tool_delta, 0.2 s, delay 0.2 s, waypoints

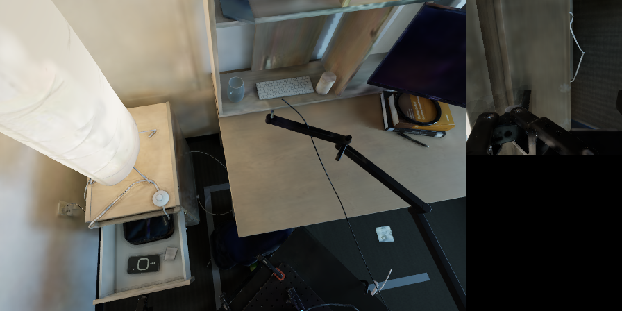R -359 1135 -213, -10 72 68, 7 69 -72, 88. Camera 981, 0 93 38, 100 0 0

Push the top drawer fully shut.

R500431578496499499499
